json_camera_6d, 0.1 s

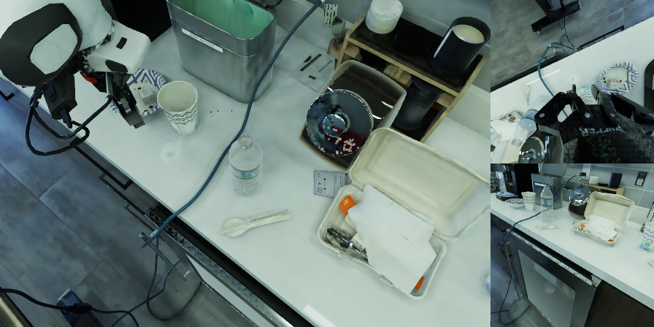R -221 -98 724, 8 46 89, -46 -77 44, 42. Camera 752, -1 -45 -89
{"arm": {"position": [-0.221, -0.098, 0.724], "rotation": [-0.883, 0.445, -0.147, -0.461, -0.770, 0.441], "gripper": 0.042}}

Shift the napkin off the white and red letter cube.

{"arm": {"position": [-0.202, -0.075, 0.706], "rotation": [-0.868, 0.473, -0.154, -0.492, -0.771, 0.405], "gripper": 0.043}}
